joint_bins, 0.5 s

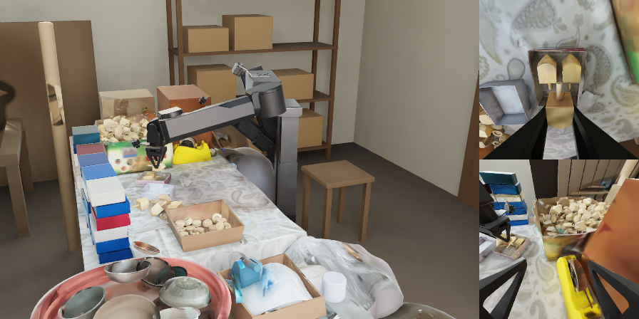R joints 18 5 -2 -149 -3 -2 63, 400 -215 196, 93 0 -37, 1 -100 3, 99. L joints 78 -12 -98 90 98 63 -67, 555 9 87, 1 0 -100, -26 -96 0, 32. Torso joints 100. Base. Camera 387 1969 816, -9 -94 -34, -100 9 0

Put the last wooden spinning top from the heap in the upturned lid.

128 128 128 128 128 128 128 253 126 129 127 127 127 128 129 67 128 128 128 128
